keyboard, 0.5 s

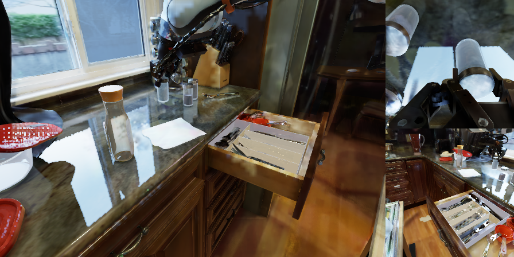R -113 208 748, -27 94 20, -60 0 -80, 44. Camera 321, 0 47 88, 100 0 0

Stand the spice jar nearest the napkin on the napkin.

> d15 r2 s118 x41
